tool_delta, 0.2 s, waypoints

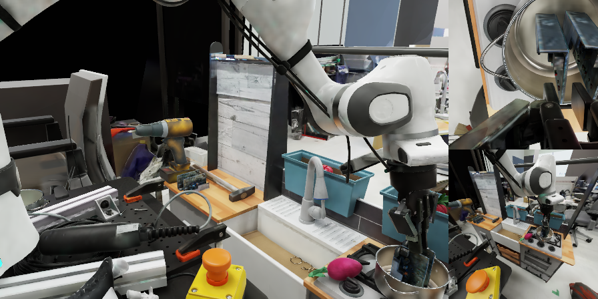R 365 360 520, 16 97 -17, 81 -3 59, 19. Camera 512, 0 31 95, 100 0 0

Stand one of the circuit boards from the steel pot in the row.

R501502501499500500501
